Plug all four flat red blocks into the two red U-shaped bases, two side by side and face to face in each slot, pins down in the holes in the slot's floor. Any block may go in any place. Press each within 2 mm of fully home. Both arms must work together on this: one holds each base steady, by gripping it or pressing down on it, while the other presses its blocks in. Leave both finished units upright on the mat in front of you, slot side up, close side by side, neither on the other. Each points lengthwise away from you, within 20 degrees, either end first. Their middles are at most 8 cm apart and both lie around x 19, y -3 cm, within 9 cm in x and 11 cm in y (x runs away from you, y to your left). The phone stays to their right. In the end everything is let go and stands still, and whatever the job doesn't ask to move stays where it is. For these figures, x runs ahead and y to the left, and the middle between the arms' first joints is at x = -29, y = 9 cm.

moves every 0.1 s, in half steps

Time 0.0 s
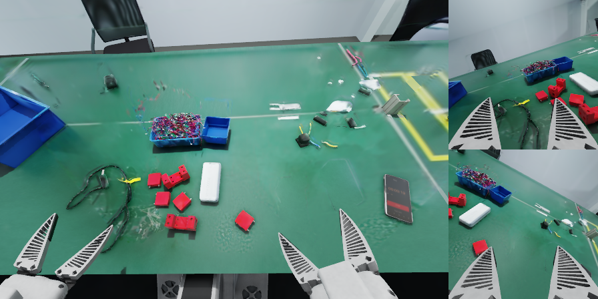C557 R542604269504563577588462527119e592570152 L410614275506536593594529483119e350553137

L502500504494504508475
L504502508491508515475
L515500513485512523489
L517502517481516529500e483538557
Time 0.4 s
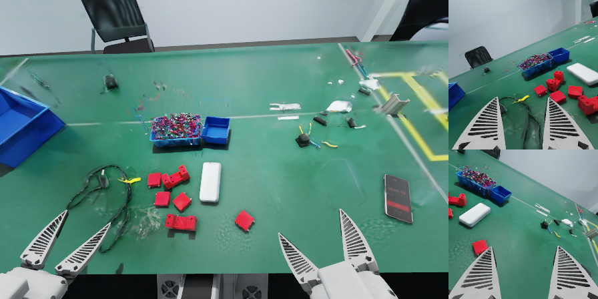C557 R542604269504563577588462527119e592570152 L411616277507545589589537474093e348554143

L519492525484520533487e480550583
L520490531486520531487
L518484539488522533494
L514476545490522533500e471462666
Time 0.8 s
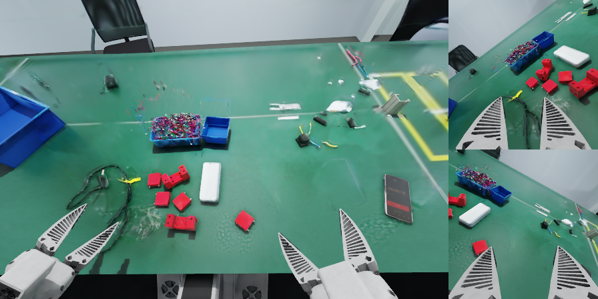C557 R542604269504563577588462527119e592570152 L416618279509559580576548456079e344560164

L509474550490524533500e473390664
L509480548488526533500e490348649
L510482546488526531500
L518494533483526529500
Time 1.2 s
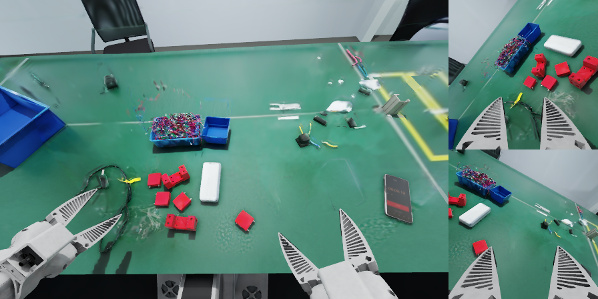C557 R542604269504563577588462527119e592570152 L419617285510570571557554438079e342539189

L516494533487528525500
L508476538495516518500e508494580
L507462552495516522500e512494610
L515460555491524526500e517452627
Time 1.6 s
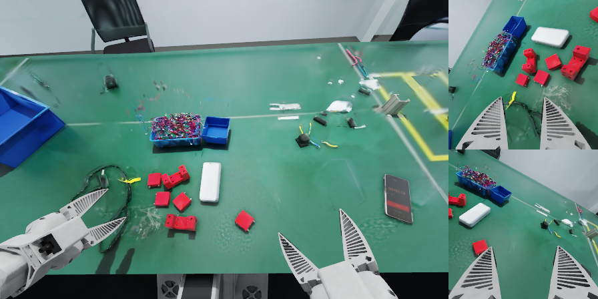C557 R542604269504563577588462527119e592570152 L421621286511576563546553429079e344536199

L525456563486536531500e532400651
L532452566482544537500e544364654
L530450569478552541500e554346651
L524446573474560547500e562334643
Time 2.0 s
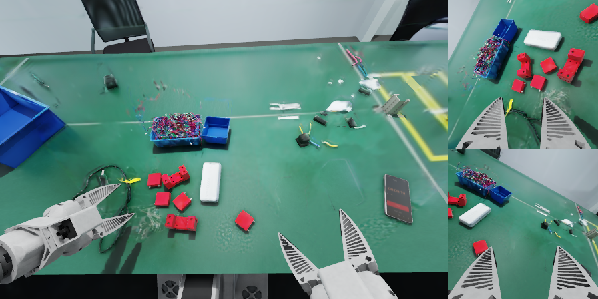C557 R542604269504563577588462527119e592570152 L427622291516580557537549421079e345535210

L514444573473566554500e571320632
L500444572473570557500e578308616
L484444571471574562500e585302600
L470444572473576563500e590306583
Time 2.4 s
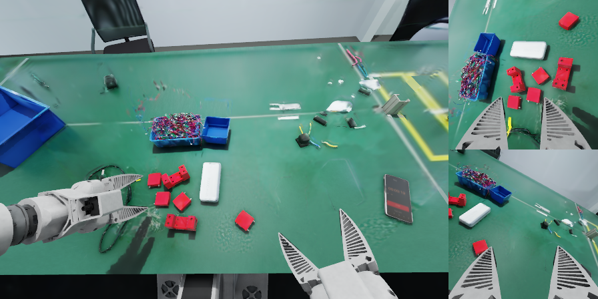C557 R542604269504563577588462527119e592570152 L439622296523587544514541410079e351525224

L452446573475576563500e592318567
L438450571479572561500e589344553
L436456569481568553500e584378544
L451464563482560541500e576414542
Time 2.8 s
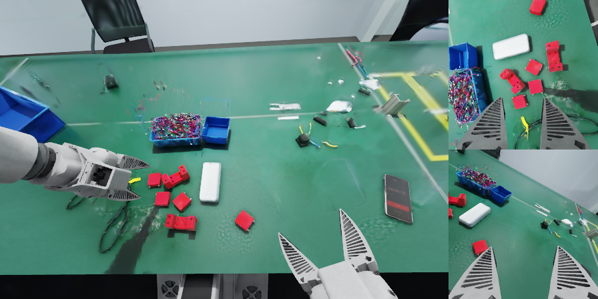C557 R542604269504563577588462527119e592570152 L436618304514596523470526408079e363507234

L485470555485548525500e568452540
L516494539485540511500
L522512529482538505500
L521532527482536503500
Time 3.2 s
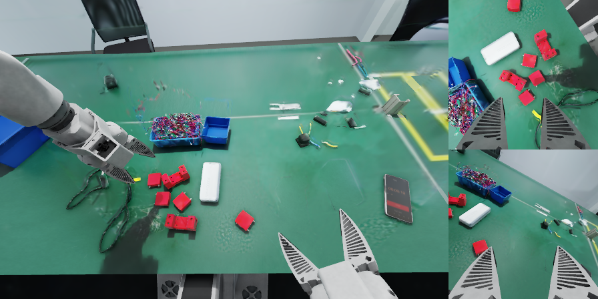C557 R542604269504563577588462527119e592570152 L437617312511599508443513419079e375503243

L521548525482536503500
L517558519484536503500e579530556
L515556513486532501500e579528548
L515540511488524501500
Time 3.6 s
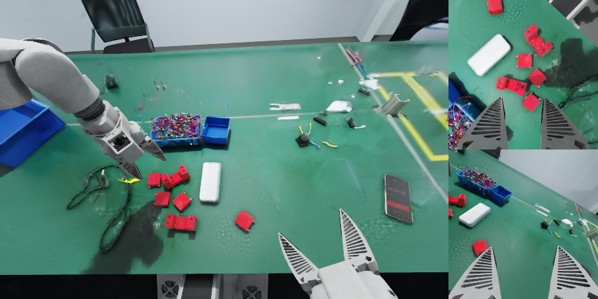C557 R542604269504563577588462527119e592570152 L440627316510599496427504432079e389509252

L512534507490520499500
L508532502490518499500
L506528500492516498500e553526521
L506524498492514498500e555518517
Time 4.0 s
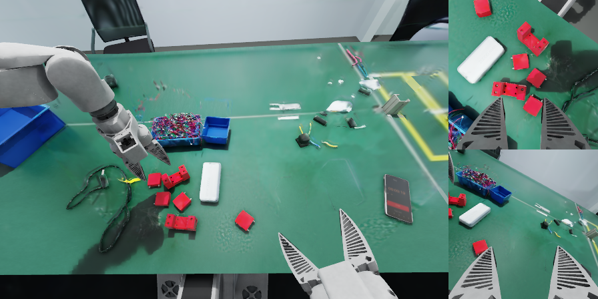C557 R542604269504563577588462527119e592570152 L441633316510599488420501441079e398515257

L508512506496512498500
L506508502498508500500
L502512498496508500500
L502510498494510498500e545524510
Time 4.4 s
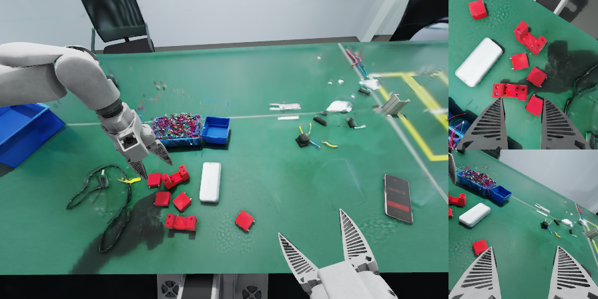C557 R542604269504563577588462527119e592570152 L441635317509598485416500446079e404519259

L502514498494512498500e553532511
L504510502496512498500
L504508500496508500500
L504508498
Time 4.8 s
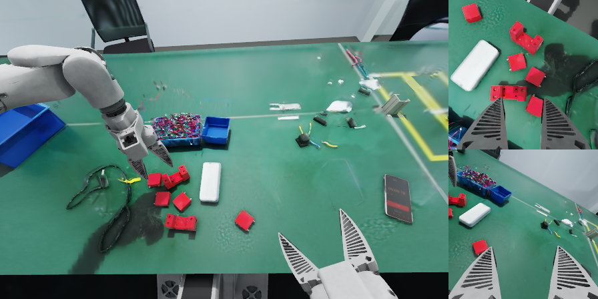C557 R542604269504563577588462527119e592570152 L441636317509598482413499451079e412524261

L504504498
hold
hold
hold
L504502496500500498467
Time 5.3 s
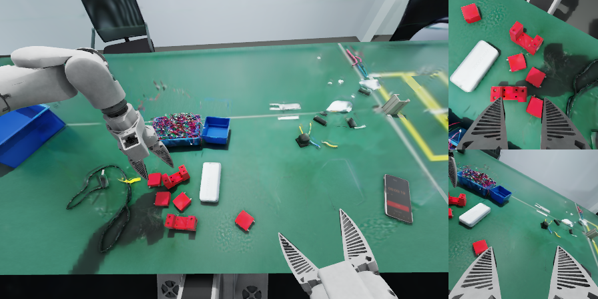C557 R542604269504563577588462527119e592570152 L442637317509598482413499451071e412525261

L506504492500500498467
L504512494500500500484
L500520498e514500499
L500532498e518506501
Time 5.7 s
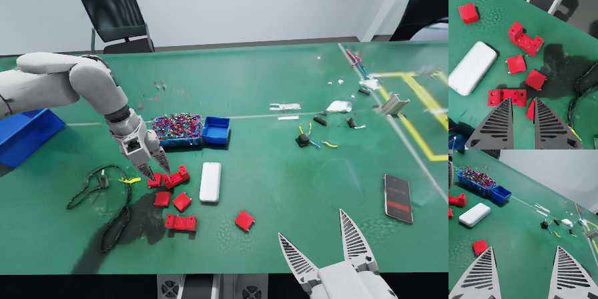C557 R542604269504563577588462527119e592570152 L442640315509598481413499451045e412525261

L506528500
L504526498
L498522496
L496520498
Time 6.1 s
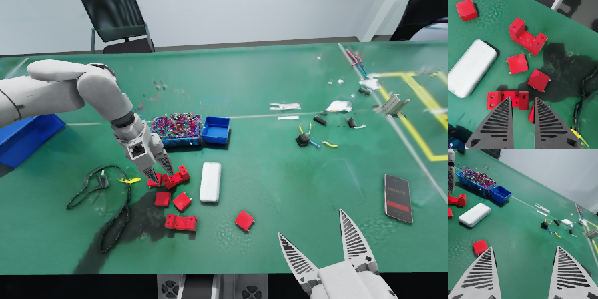C557 R542604269504563577588462527119e592570152 L444644315510598481413499451045e414527261

L496518500e516506499
L496516500e518504499
L504508502
L504508502
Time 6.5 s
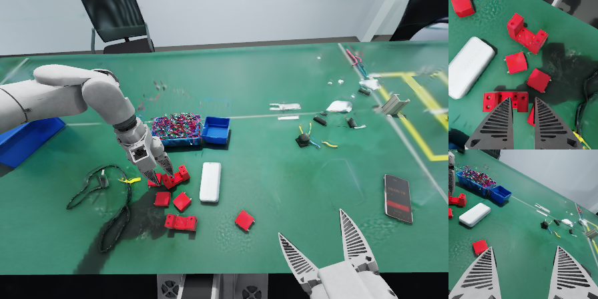C557 R542604269504563577588462527119e592570152 L443647315509598481413499451045e416529261

L500508500
L498510500
L498510500
L496508500502500500460
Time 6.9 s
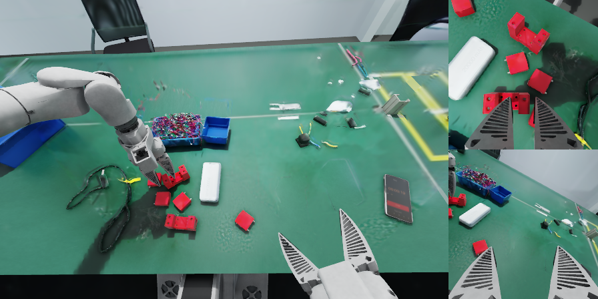C557 R542604269504563577588462527119e592570152 L444648314510598481413500451035e417529261

L496504500502500500460e510498499
L496500500500500502474e514500499
L496500502500502504479
L498502502500500502479
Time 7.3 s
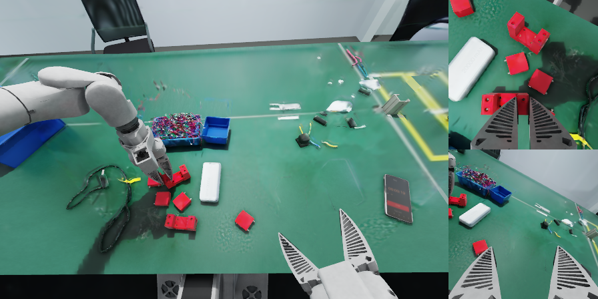C557 R542604269504563577588462527119e592570152 L444649314509598482412499452022e418529261

L494502500500500500479
hold
hold
hold
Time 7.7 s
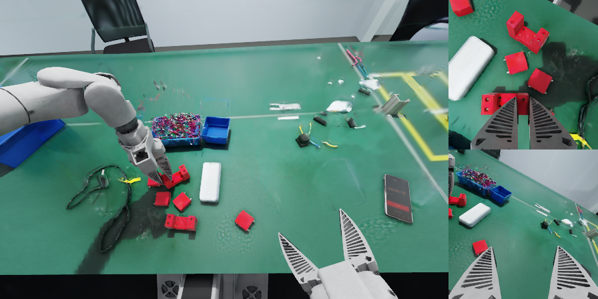C557 R542604269504563577588462527119e592570152 L444649314510598482412500452022e417529261

hold
hold
hold
L500488500500498500490
L502476500500496502490
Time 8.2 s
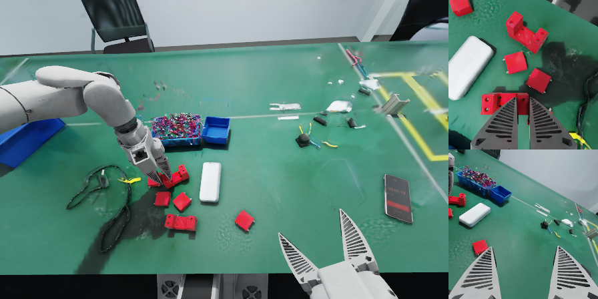C557 R542604269504563577588462527119e592570152 L443648314509598482413499451022e417527261

L516452499502486502490
L526438497502480500490
L550428493502474500490
L565430489502470502490
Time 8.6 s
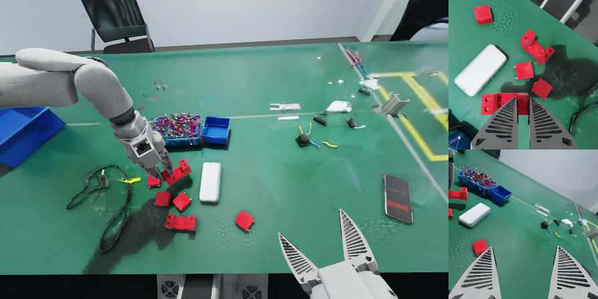C557 R542604269504563577588462527119e592570152 L450637313511598483421498439022e415514258

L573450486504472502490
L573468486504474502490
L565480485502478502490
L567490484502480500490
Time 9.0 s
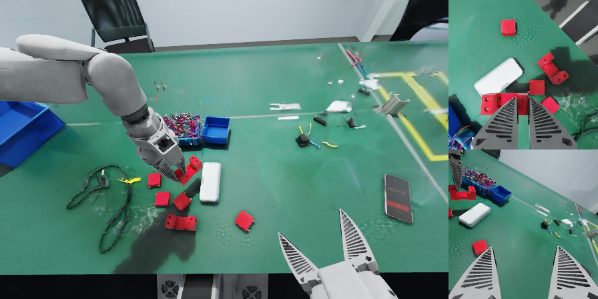C557 R542604269504563577588462527119e592570152 L463631310512598487433498426022e419504255

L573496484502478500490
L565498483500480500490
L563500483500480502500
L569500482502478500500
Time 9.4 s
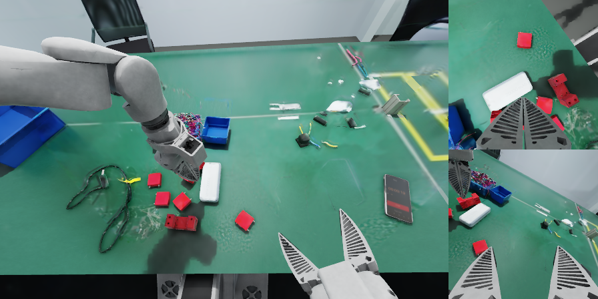C557 R542604269504563577588462527119e592570152 L476631307514598490445499416000e425501253

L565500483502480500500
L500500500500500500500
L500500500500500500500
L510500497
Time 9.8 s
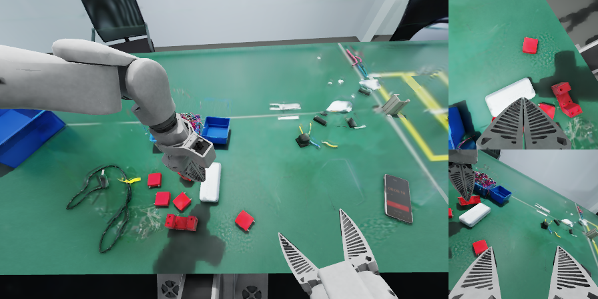C557 R542604269504563577588462527119e592570152 L480631306514599491449499414000e427501252

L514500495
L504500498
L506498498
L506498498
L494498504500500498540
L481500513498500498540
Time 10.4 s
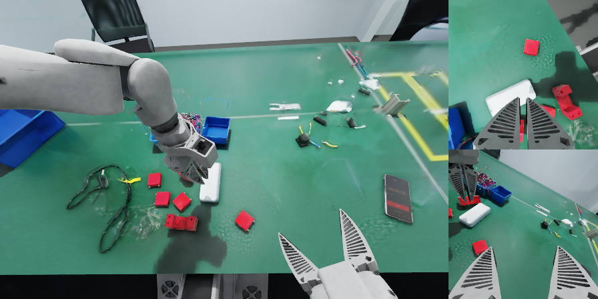C557 R542604269504563577588462527119e592570152 L480630307515598491450499413023e427501252

L461500526498502498540
L448502537498502498540
L442506539498502498531
L438514541498502498514
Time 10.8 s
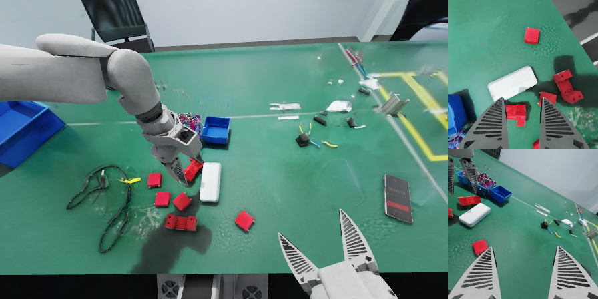C557 R542604269504563577588462527119e592570152 L470631314516598489449499414073e423505255

L450514533
L455524528498502498500
L459530524
L461534520
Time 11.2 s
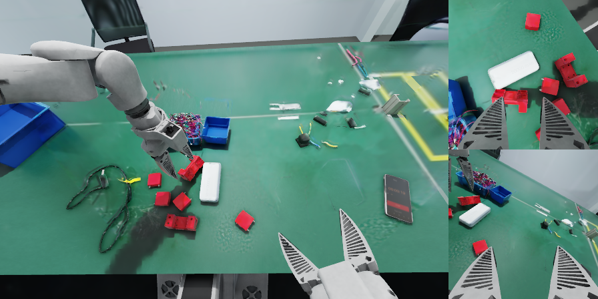C557 R542604269504563577588462527119e592570152 L461635320517598489448499414074e420512257

L477522511498502498500
L482520507
L484522507
L486522505
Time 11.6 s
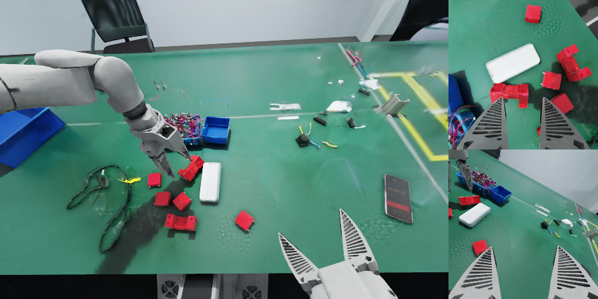C557 R542604269504563577588462527119e592570152 L458639322518598488448499415074e420517259

L488520505
L488516503498502498500
L490512501
L494512500
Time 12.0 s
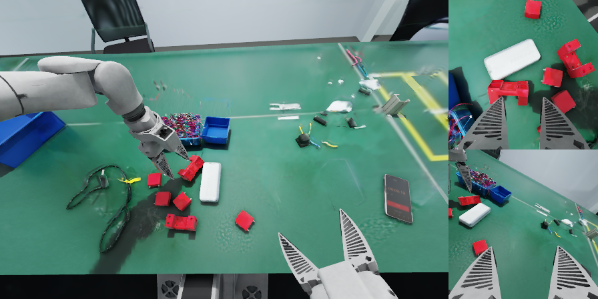C557 R542604269504563577588462527119e592570152 L456642323519597487448499415074e419521260

L498512500
L498512500
L498512500
L500508500
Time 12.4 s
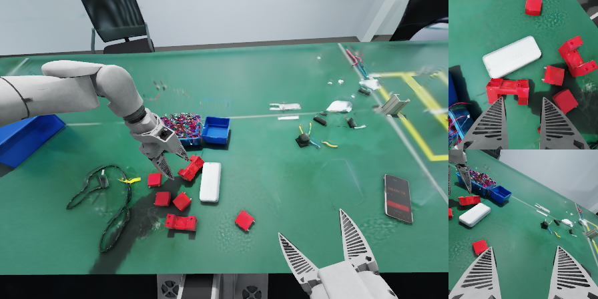C557 R542604269504563577588462527119e592570152 L456644323519597487448499415074e420522260

hold
hold
hold
hold
hold
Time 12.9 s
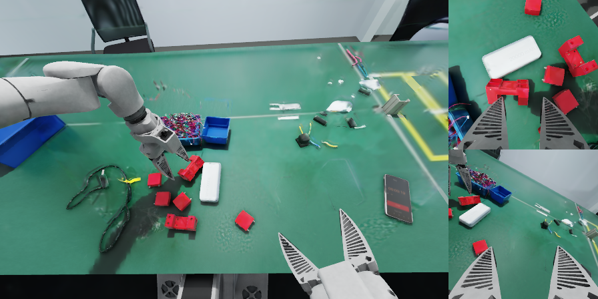C557 R542604269504563577588462527119e592570152 L456644323519597487447499415074e420524260

hold
L500512498496504496464
L498524500494504492464
L500536496496502494481
